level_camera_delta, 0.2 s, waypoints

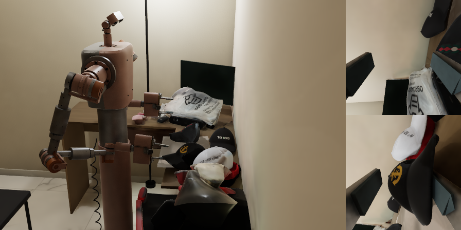R -37 781 1599, 98 4 -18, -9 95 -28, 57. L -10 662 1972, 99 3 -10, -3 100 0, 78. Camera 873, 0 34 94, 100 0 0

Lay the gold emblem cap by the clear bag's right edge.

R500509500502500508521 L500502501500500501500
